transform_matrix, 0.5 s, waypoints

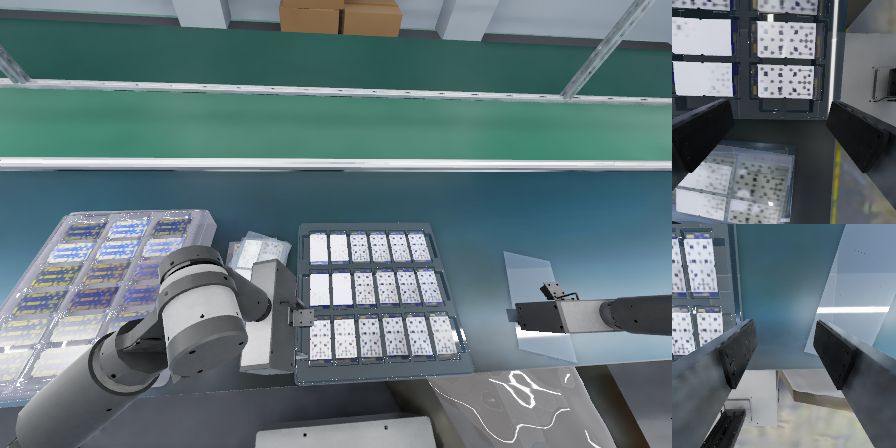R 397 -332 115, 25 -1 -97, -1 -100 0, 48. L 398 119 79, -1 -31 -95, -100 0 1, 81. Camera 284 90 620, 55 -9 -83, -6 -100 7
right matrix: 0.967 -0.015 0.255 0.397 -0.013 -1.000 -0.008 -0.332 0.255 0.005 -0.967 0.115; gripper: 0.048
left matrix: 0.004 -1.000 -0.009 0.398 -0.951 0.000 -0.310 0.119 0.310 0.010 -0.951 0.079; gripper: 0.081

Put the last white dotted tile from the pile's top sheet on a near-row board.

right matrix: 0.966 -0.013 0.256 0.398 -0.011 -1.000 -0.011 -0.332 0.256 0.008 -0.967 0.114; gripper: 0.049
left matrix: -0.004 -1.000 0.006 0.398 -0.967 0.003 -0.256 0.214 0.256 -0.007 -0.967 0.112; gripper: 0.080
